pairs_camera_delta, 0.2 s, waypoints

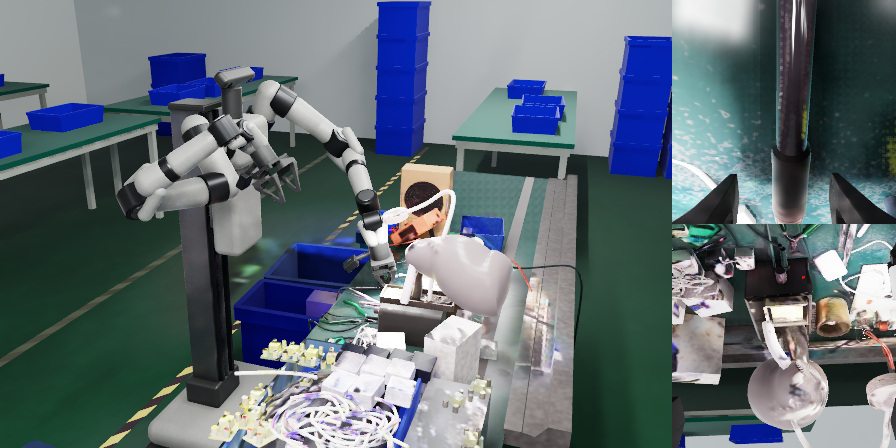R -119 -76 1606, 55 83 11, 35 -35 87, 90. L 149 175 1837, 24 91 34, -3 -34 94, 39. Camera 814, 0 -94 -34

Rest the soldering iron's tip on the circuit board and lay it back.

R: grip=-1 | L: position x=+0 y=+4 z=+2 rotation rx=+0.4 ry=-0.1 rz=+0.0 grip=+1
